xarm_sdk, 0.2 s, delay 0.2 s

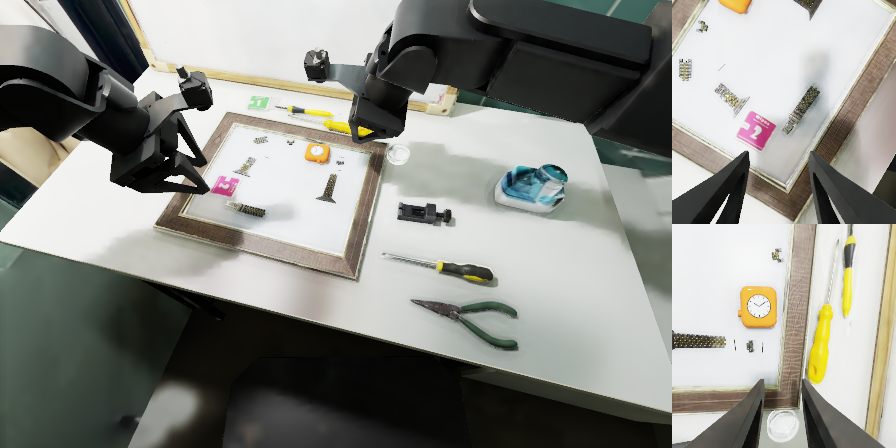R 571 -16 63, 24 27 -93, 96 -19 20, 30. L 474 208 77, 11 -40 -91, -96 -27 0, 45. Base. Camera 216 25 393, 49 0 -87, -1 -100 0
right.set_servo_cartesian([571.3, -15.8, 62.7, 168.2, -17.9, 82.7])
right.set_gripper_position(254)
left.set_servo_cartesian([474.5, 208.4, 76.8, -179.9, -24.8, -74.4])
left.set_gripper_position(387)
base.move(0.0, 0.0, 0.0)

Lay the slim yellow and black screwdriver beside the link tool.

right.set_servo_cartesian([616.4, 18.1, 63.3, 169.6, -17.0, 82.5])
right.set_gripper_position(216)
left.set_servo_cartesian([474.4, 208.8, 76.8, -179.9, -24.8, -74.4])
left.set_gripper_position(386)
